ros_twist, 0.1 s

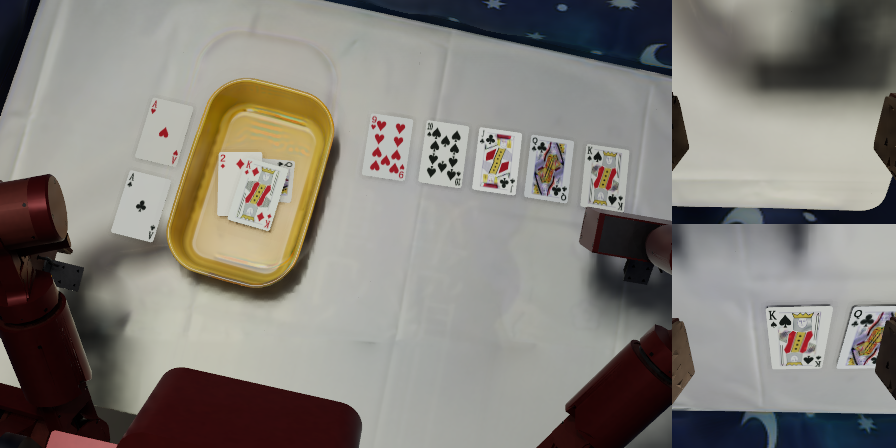R 452 -326 97, 34 2 -94, -5 100 0, 70. L 237 322 115, 0 -1 -100, -100 -3 0, 71. Camera 129 -41 1208, 22 5 -97, 22 -98 0

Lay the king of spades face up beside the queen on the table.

right_twist: {linear: {x: 0.000, y: -0.011, z: -0.003}, angular: {x: 0.00, y: 0.00, z: 0.00}}
right_gripper: {position: 0.071}
left_twist: {linear: {x: 0.000, y: 0.000, z: 0.000}, angular: {x: 0.00, y: 0.00, z: 0.00}}
left_gripper: {position: 0.071}
